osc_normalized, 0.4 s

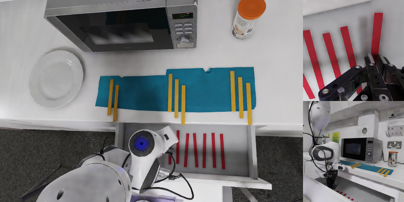R 276 -58 -170, -5 1 -100, 19 98 0, 11. Camera 293 -198 714, 20 21 -96, 5 -98 -20

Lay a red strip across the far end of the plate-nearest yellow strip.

[0.009, 0.011, 0.643, -0.051, 0.067, -0.775, 1.00]
